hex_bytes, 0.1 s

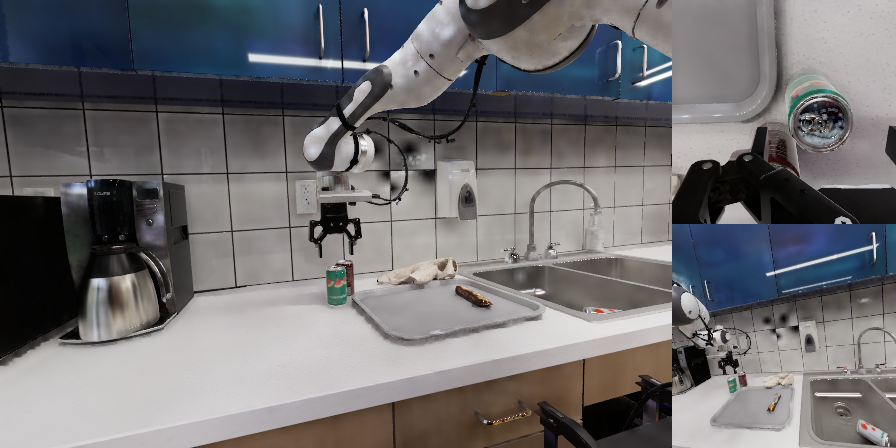R -6 145 745, 0 100 -3, -97 -1 -26, 85. Camera 282, 0 7 100, 100 4 0

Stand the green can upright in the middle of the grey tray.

80680580380080080008B
